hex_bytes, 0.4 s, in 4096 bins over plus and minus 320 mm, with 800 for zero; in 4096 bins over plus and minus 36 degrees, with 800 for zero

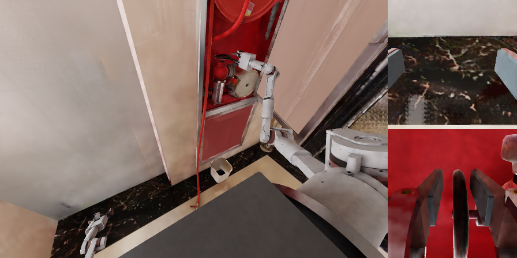R 268 189 978, -37 1 93, -1 100 -1, 27. L -634 1031 274, -36 68 64, 88 2 47, 78. Base. Head -29 41. Camera 1446, 0 66 75, 100 0 0

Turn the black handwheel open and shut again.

7BD8107AE815BA17CEA01800800800800800800000800800800800800
